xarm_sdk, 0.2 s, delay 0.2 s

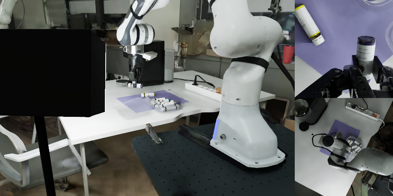R 631 139 97, -1 1 -100, -78 62 1, 24. Camera -562 512 444, 89 -33 -32, -35 -94 0
arm.set_servo_cartesian([630.5, 139.0, 96.9, 179.4, 0.2, -128.3])
arm.set_gripper_position(228)

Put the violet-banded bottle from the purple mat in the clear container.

arm.set_servo_cartesian([562.9, 45.8, 110.0, 179.9, 0.4, -100.7])
arm.set_gripper_position(1)
